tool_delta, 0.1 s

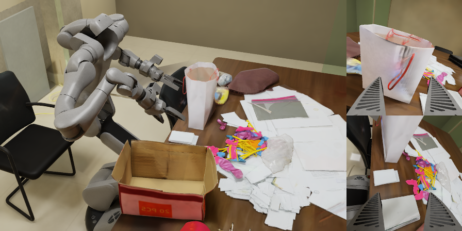R -2 1048 1495, 58 76 29, 78 -43 -45, 119. L 34 1050 1825, 88 36 -31, -20 -30 -93, 119. Camera 1265, 0 56 83, 100 0 0

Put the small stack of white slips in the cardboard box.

R511515506501497493500 L500500500500500500499
